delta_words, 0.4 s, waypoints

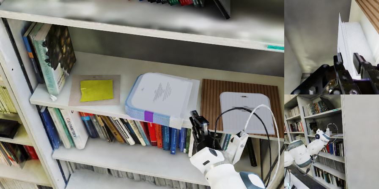R 160 850 685, -24 1 97, 0 100 -1, 23. Camera 1354, -1 73 68, 100 1 0

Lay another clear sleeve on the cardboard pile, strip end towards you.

R right 3 away 4 tipaway 0 open 1
